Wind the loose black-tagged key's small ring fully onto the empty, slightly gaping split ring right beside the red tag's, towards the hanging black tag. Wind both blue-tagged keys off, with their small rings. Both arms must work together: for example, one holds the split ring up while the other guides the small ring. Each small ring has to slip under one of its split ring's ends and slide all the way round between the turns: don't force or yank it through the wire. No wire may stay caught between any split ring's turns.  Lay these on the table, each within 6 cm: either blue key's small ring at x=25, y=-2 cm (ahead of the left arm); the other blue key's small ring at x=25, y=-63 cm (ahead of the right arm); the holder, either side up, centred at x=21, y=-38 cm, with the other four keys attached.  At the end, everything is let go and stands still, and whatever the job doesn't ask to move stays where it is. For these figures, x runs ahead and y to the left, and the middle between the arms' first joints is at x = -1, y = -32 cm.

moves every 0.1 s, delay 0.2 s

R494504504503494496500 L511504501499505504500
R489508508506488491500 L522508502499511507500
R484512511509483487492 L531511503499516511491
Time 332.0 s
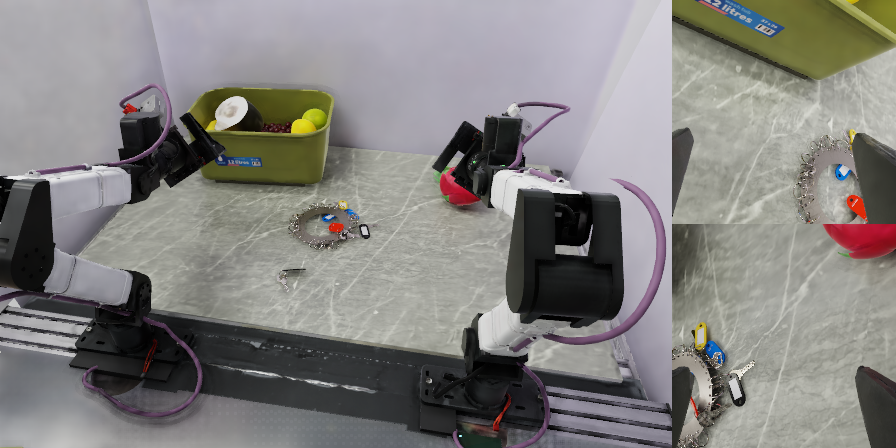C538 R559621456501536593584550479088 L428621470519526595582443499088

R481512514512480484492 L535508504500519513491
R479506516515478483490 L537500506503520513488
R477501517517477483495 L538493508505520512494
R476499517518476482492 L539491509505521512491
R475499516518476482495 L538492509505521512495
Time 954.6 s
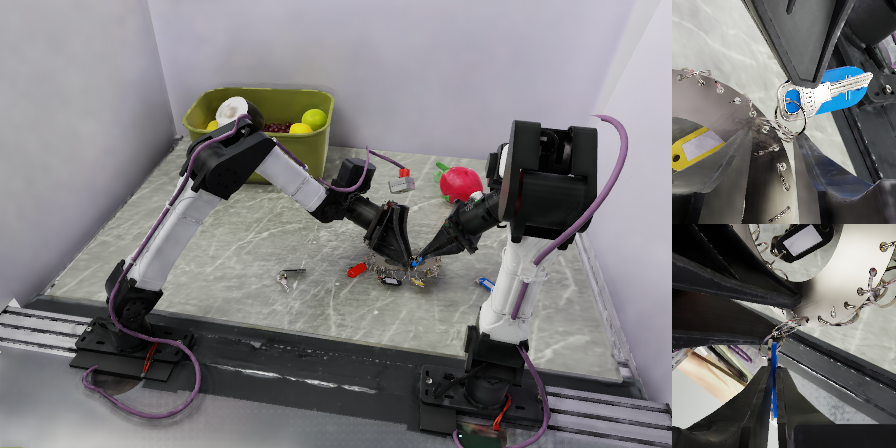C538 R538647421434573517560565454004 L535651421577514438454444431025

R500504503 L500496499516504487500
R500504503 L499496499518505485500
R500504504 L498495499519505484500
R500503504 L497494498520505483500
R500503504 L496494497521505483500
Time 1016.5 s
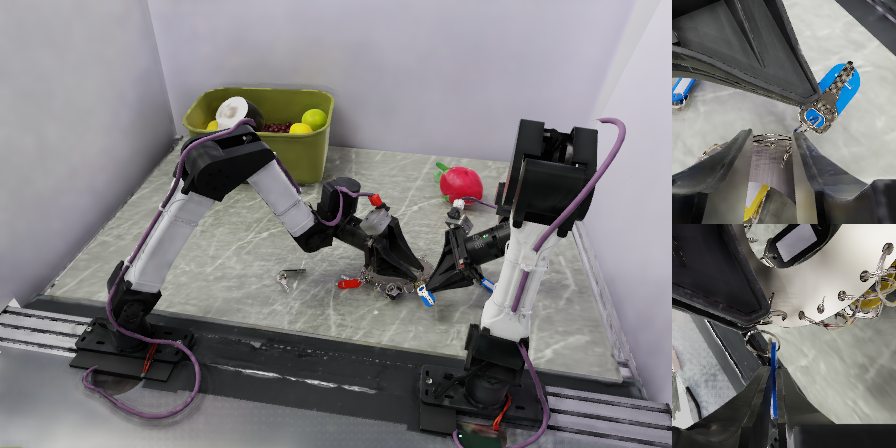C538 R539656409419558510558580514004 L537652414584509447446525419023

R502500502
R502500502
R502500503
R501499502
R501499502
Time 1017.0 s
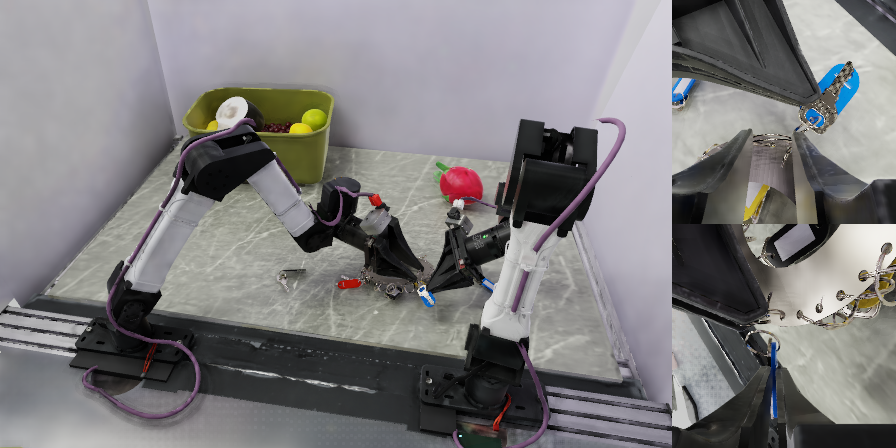C538 R540657409419558510559580515004 L537652414584509447446525419023

R501499503
R501499503
R507495500
R514492496
R515486495503498497497 L501503501499499505490
R514483493506496495497 L502505501499498509490
R509480493508494492497 L503508502498497513490
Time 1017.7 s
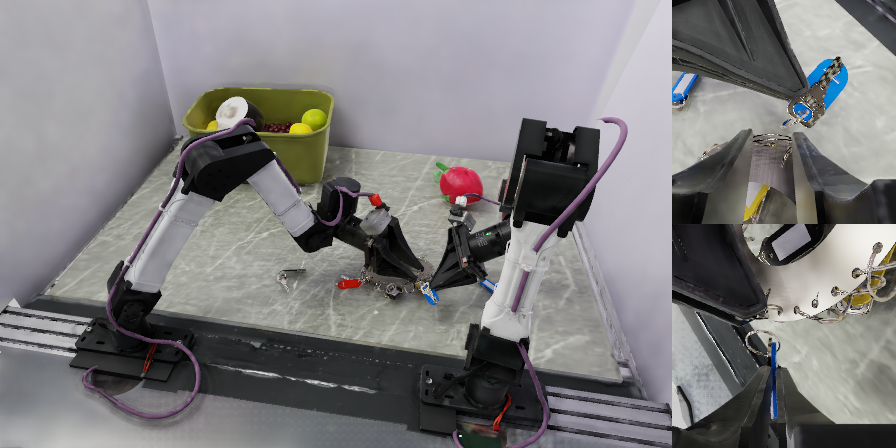C538 R542655410420559511560579516004 L537652414584509447446525419023

R509477493511493490497 L505507502498497515490
R509476495512493490497 L507508502498496517490
R510477495511493490497 L507509502498496518490
R510479494510493490497 L506511501498496518490
R509481494509494491497 L505511498498497517490
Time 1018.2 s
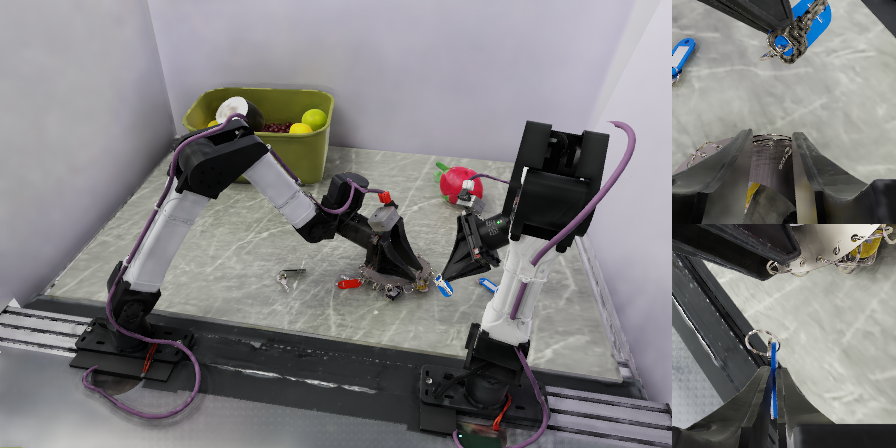C538 R547649409425565514566569530004 L538654416584519450447517417023

R507485494507495493497 L503510497498498514490
R506487495506496494497 L502508497498498513490
R506489496505497495497 L501506498498499511490
R506489497505497494497 L502505498498499510490
R506488498506497494497 L503504497499499509490
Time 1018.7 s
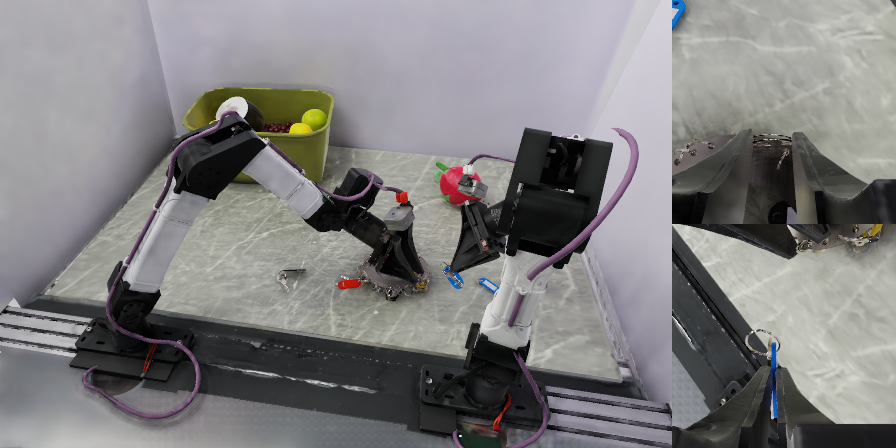C538 R549643409431570516569559542004 L539657417582532452448507415023

R505490498505498495497 L503504496499499508490
R503493497503499497497 L503506496499499511490
R502496497 L504507497498498513490
R501497498 L503507497498499512490
R501497499 L501509496498500509490
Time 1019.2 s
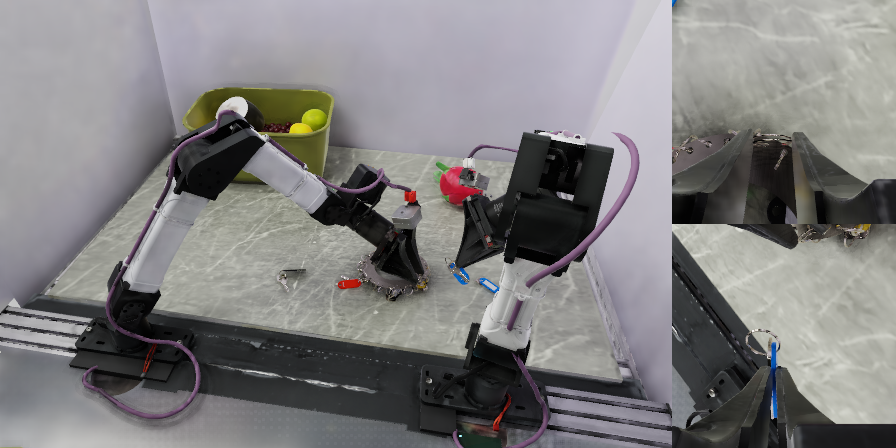C538 R551640408434573518571553547004 L540657417580539454450502414023

R501497499 L499512494498501507490
R501497499 L499513493498501506490
R500498500 L500511494498501504490
L501510494498501504490
L502509495499501503490
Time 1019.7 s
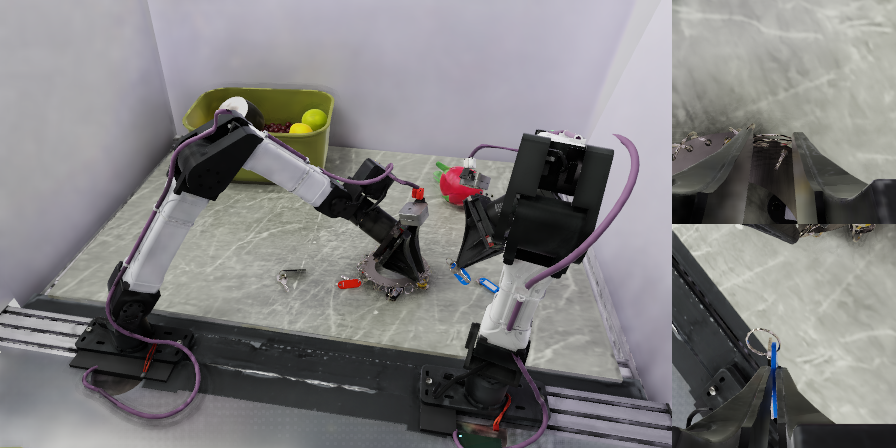C538 R551640408435573518571552547004 L540657418578543455451498413023

L502508496
L500509497
L499508499
L498505500
L498504501
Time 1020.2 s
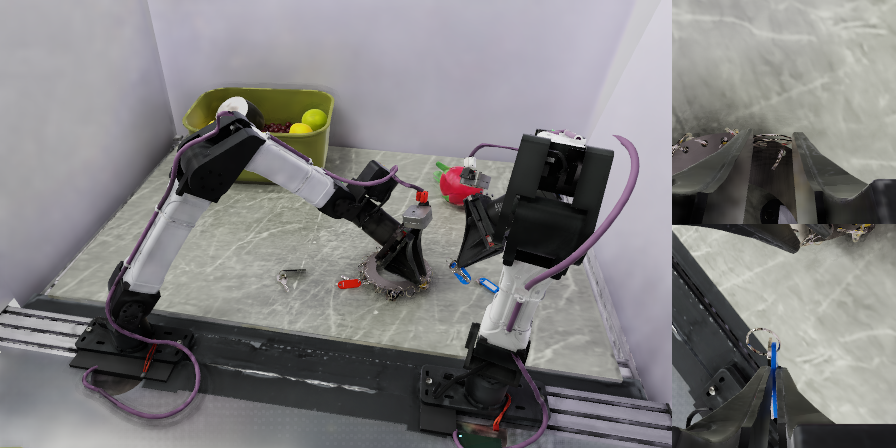C538 R551640408435573519571552547004 L541658416577545454450497413023

L499502501
L499501501
hold
hold
hold
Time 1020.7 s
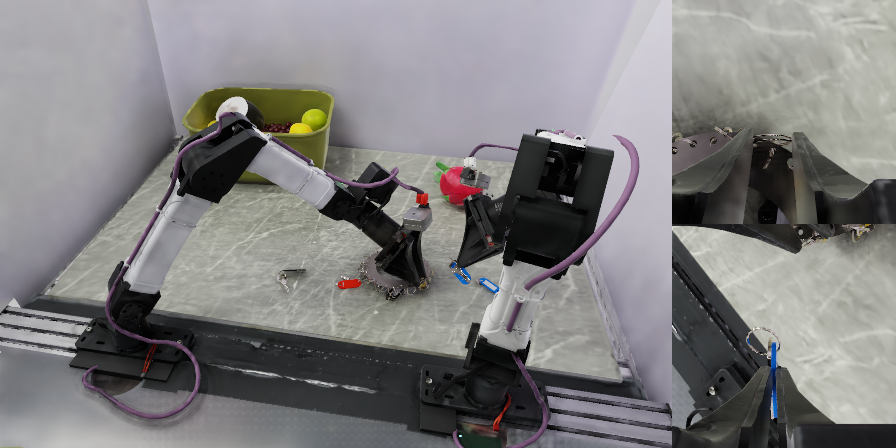C538 R551640408435573519571552547004 L541659416577545454450496413023

hold
L499501500499500500514
hold
L499500500499500500496
L500500499499500500488
L500500498500500500491
hold
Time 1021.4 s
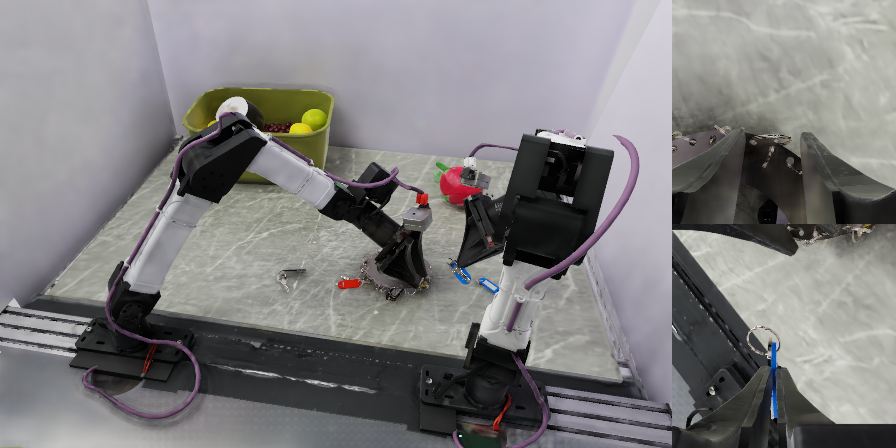C538 R551640408435573519571552547004 L541659416576545454450496413028

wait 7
L499500501500500500507
L500500501500500500507
L500499500500500499506
hold
hold
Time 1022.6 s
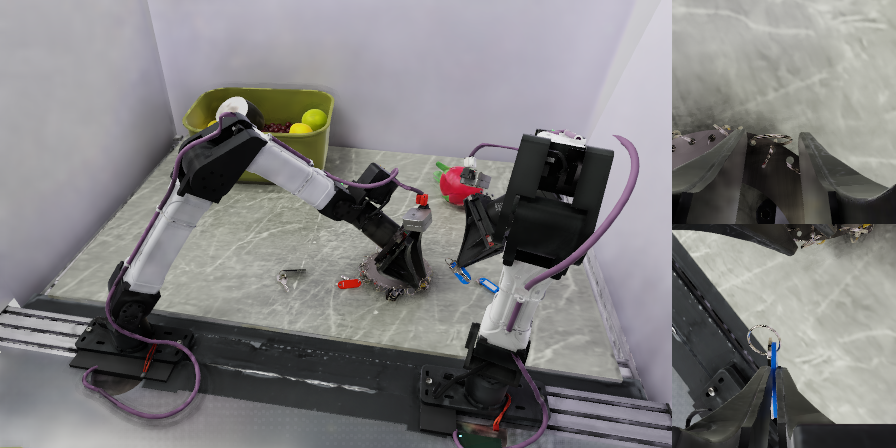C538 R552640408435573519572552547004 L541659416576545454450496413030

hold
hold
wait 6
L487492504501497504500
L474485507503494507500
L475485506503495507500
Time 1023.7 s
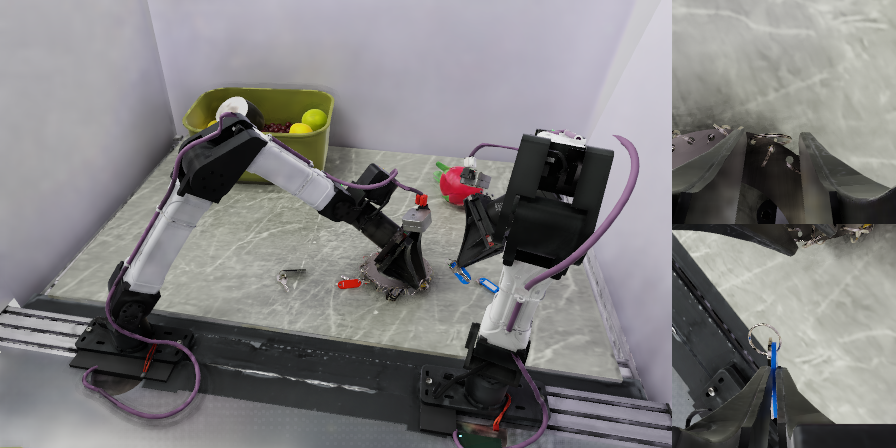C538 R552640408435573519572552547004 L541659416577545454450497413030

L467485511505493509500
L463486517507491509500
L465493516506492509500
L463495516507492509500
L467495515507493508500
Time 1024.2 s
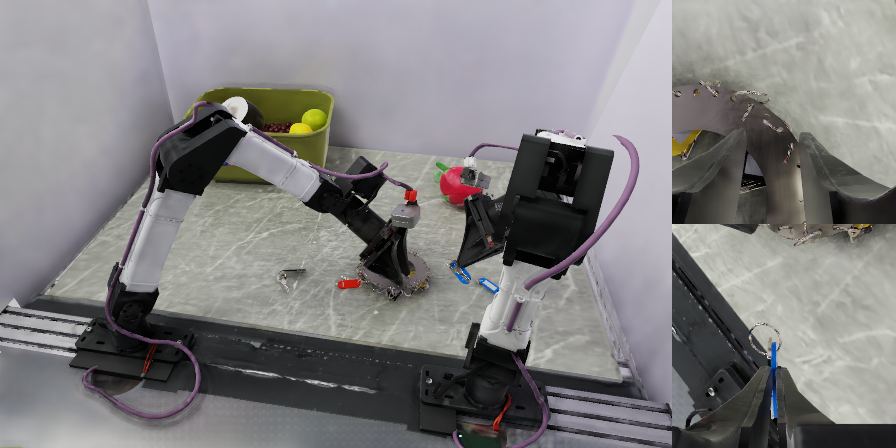C538 R552640408435573519572552547004 L531656416575552459456493411030

L465498513507493509500
L474496512506495506500
L479495512506496505500
L480496511506496504500
L479498510505496505500
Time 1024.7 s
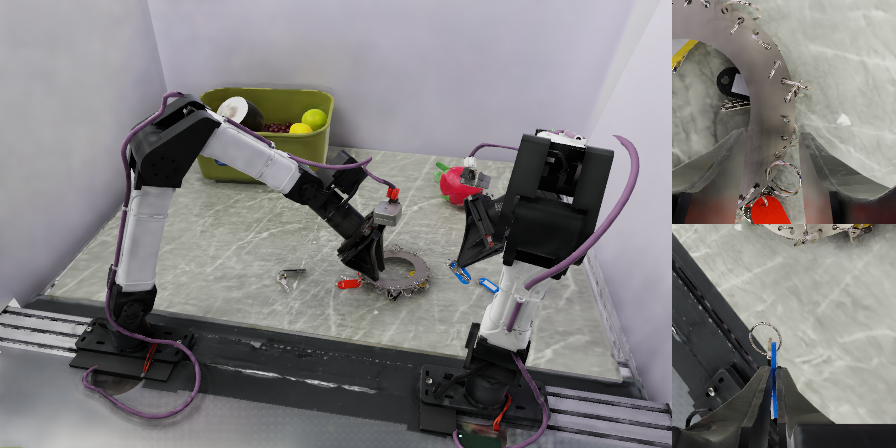C538 R552640408435573519572552547004 L521656418572560467463493407030

L481497510505496504500
L484495510505497503500
L485495510505497503500
L485495509505498503500
L485495509505498503500
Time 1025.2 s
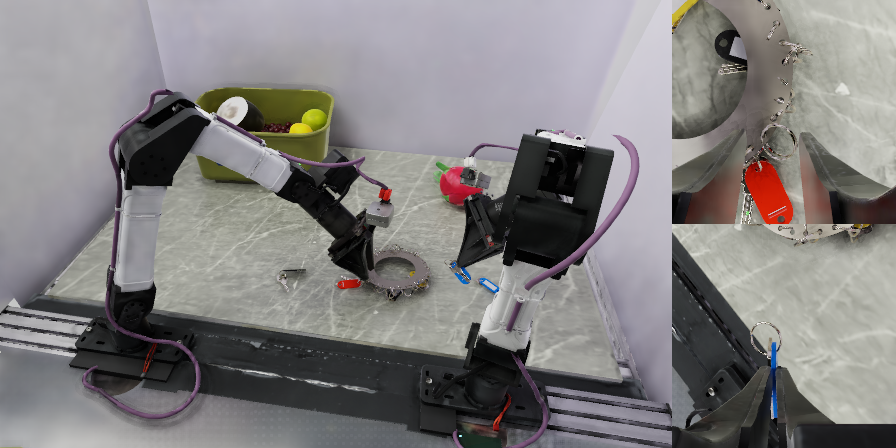C538 R552640408435573519572552547004 L515657419571564471467494406030

L487495508504498502500
L490495508504498502500
L492495507503499501500
L494495507503499501500
L494494507503499501500
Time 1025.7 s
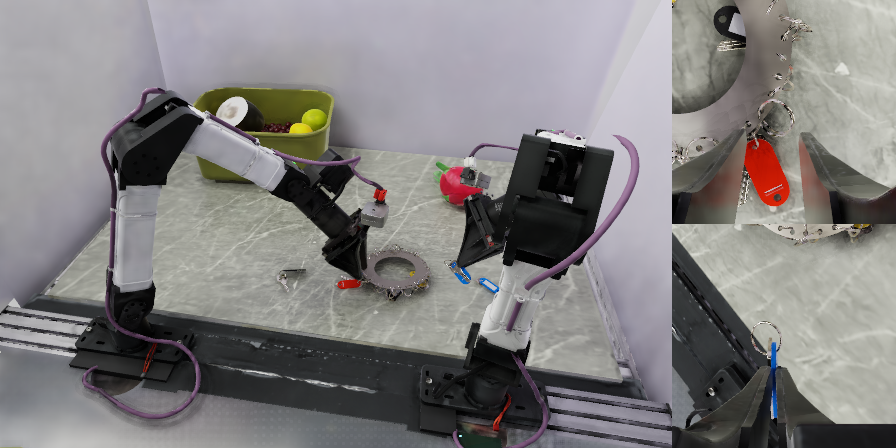C538 R552640408435573519572552547004 L512657420569567473468494405030

L495494507503499501500
L496494506
L498496504
L500498502
hold
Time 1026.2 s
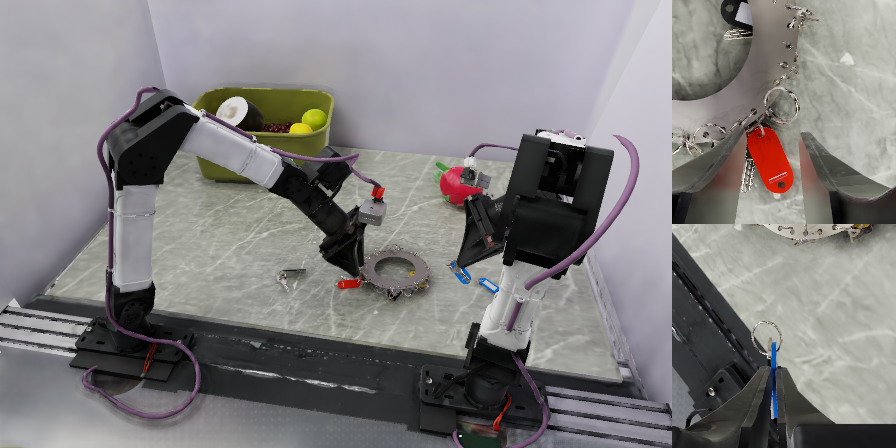C538 R552640408435573519572552547004 L511656421569568475469495405030

hold
L502498501
L502498501
L502498501
L502498501
L502498501
L502498501
L502498501
L502499501
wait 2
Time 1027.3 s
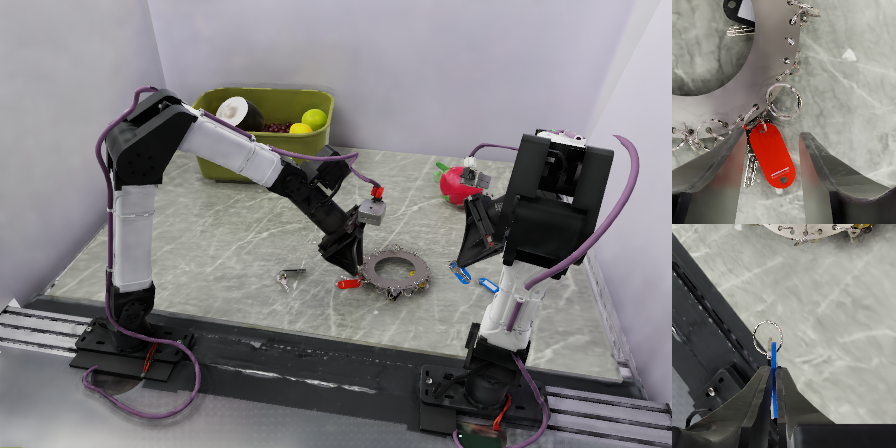C538 R552640408435573519572552547004 L511656421569568475469496405030

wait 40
L490490505500494500500
L479480510499487500500
L478479510499487500500
L470474512500483501500
L465475513500481502500
L466486508499483504500
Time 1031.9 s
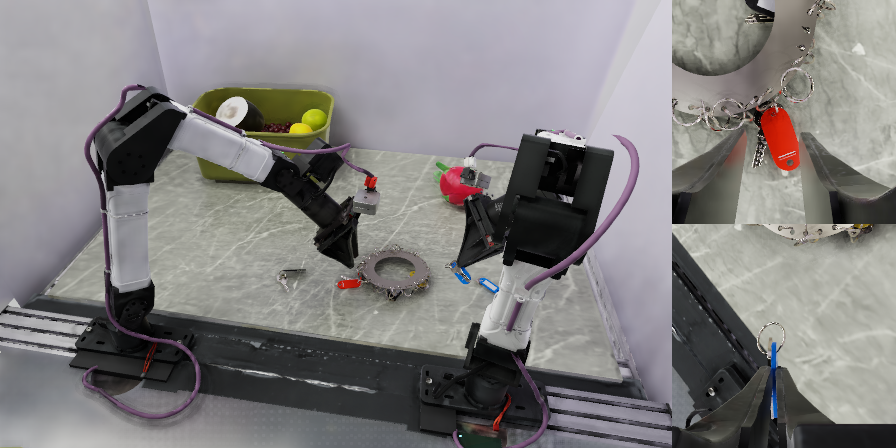C538 R552640408435573519572552547004 L508651425572567480477496403030

L460489510498481506500
L457491510497479506500
L461496507497482506500
L457494508497480506500
L456493509497479506500
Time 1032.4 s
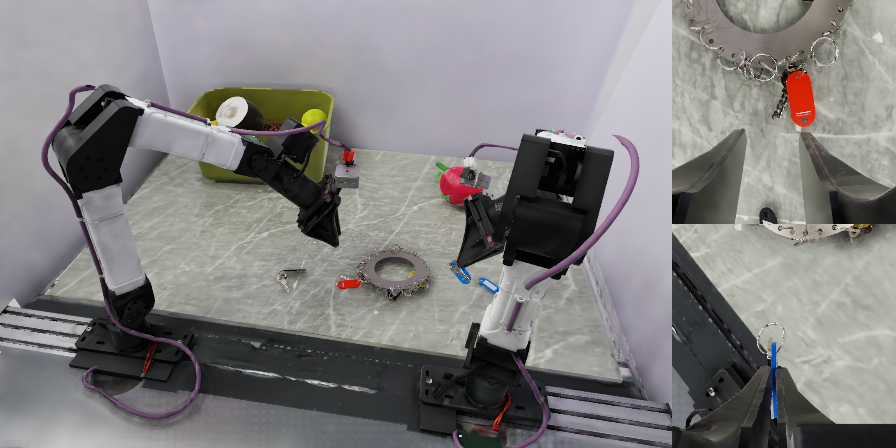C538 R552640408435573519572552547004 L499642430575566494496496400030

L460498506496482506500
L456498507496480506500
L454498507496479506500
L459503503496482507500
L455501505497481506500
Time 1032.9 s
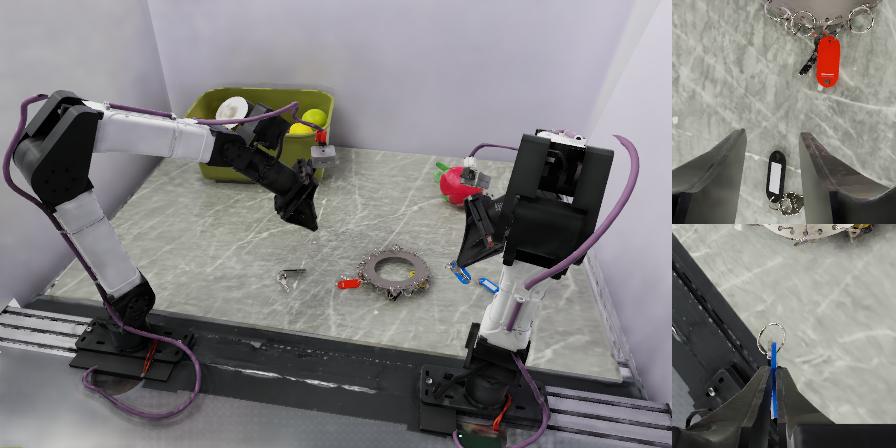C538 R552640408435573519572552547004 L488637435574566509516495402030

L453501505496480506500
L458505503496482506500
R489499510 L457503503496481506500
R479499520499502500497 L458504502496481506500
R475498524 L458507502495482506500
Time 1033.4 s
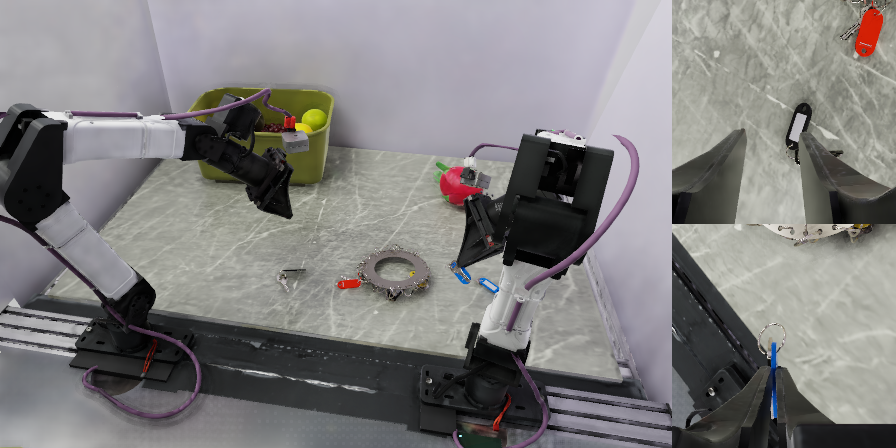C538 R551640408435573519572552547004 L475632440570567523537493407030

R470498529501505500497 L455506503495481506500
R468497532501507500497 L454506502495480506500
R470497530502507500497 L458507500495482506500
R467497529502508500497 L456507499495481506500
R466498530502509500497 L455507499495481506500
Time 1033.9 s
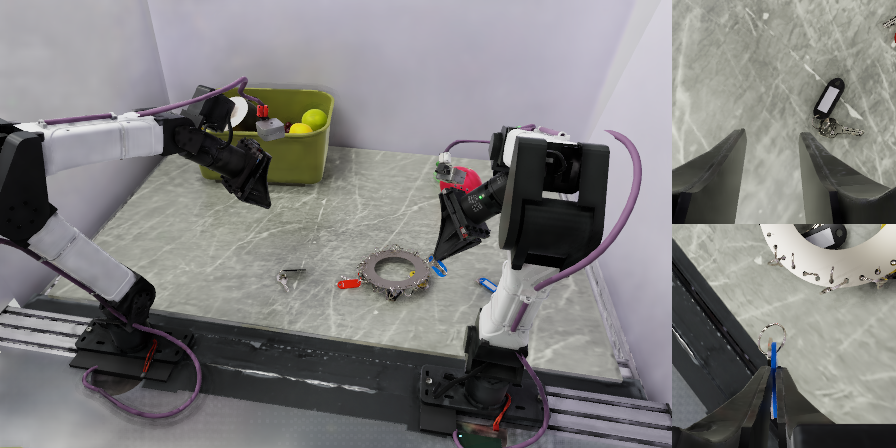C538 R540640414435574515571553546004 L463629444564569535555492417030

R469499527502508499497 L458509499495482506500
R467500527502508499497 L456509499495481505500
R466502527502509498497 L455508498495481505500
R469502526502508498497 L459509498495482505500
R466502526503508498497 L457508497495482505500
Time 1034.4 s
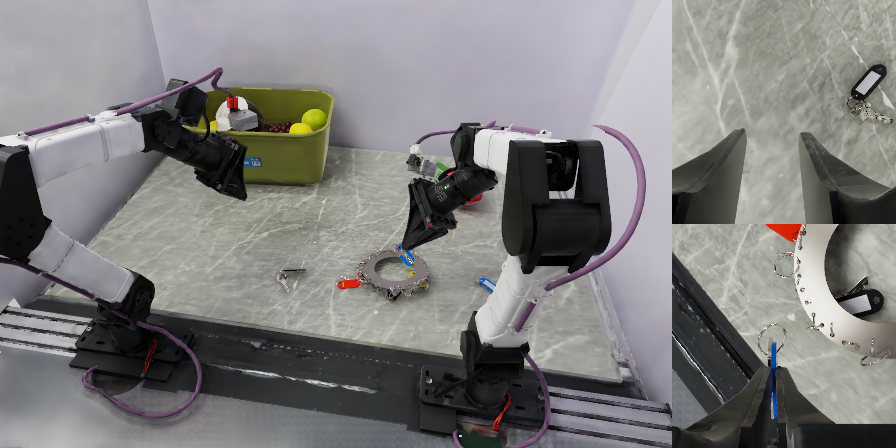C538 R527639420435574517573555542004 L450627447554570546571492430030

R464501528504509498497 L457508497495481505500
R467500528505508499497 L460507497495483505500
R463498529505508499497 L459505497495482504500
R462496532506509499497 L459504497495482504500
R464494532507508499497 L461502497496483504500
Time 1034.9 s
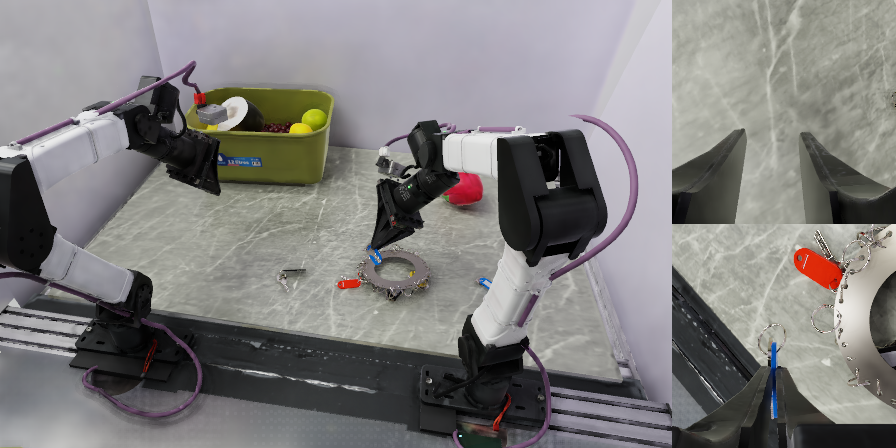C538 R512643423437576516575555536004 L434627450541573554585491448030

R460494531508508500497 L460499498497482504500
R459494531508509501497 L460496499498482504500
R462494530508508501497 L463495499499483503500
R458493530508508501497 L461496498499482504500
R456493531508509501497 L460497498498481504500
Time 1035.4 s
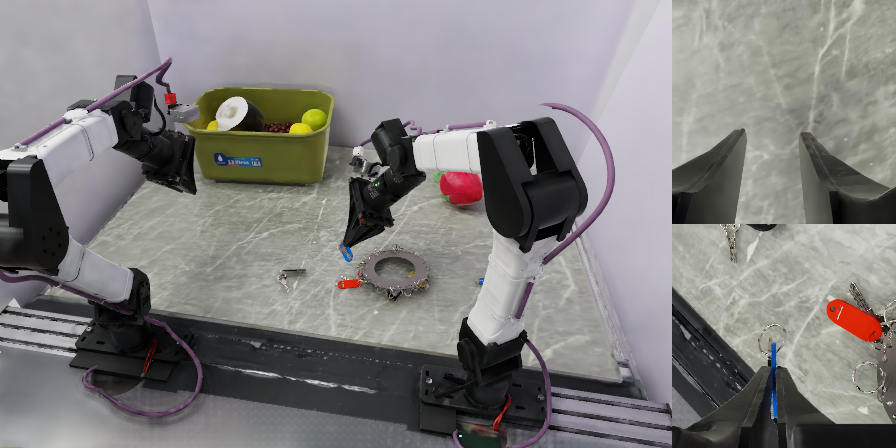C538 R499645427439577518578554533004 L422627451529576559593491465030

R460492530508508501497 L463497497498483504500
R457493528507508502497 L461496498498482503500
R456493528507508502497 L460498497497482503500
R459493527508508502497 L463500497496483503500
R455493526508508502497 L462501497496482503500
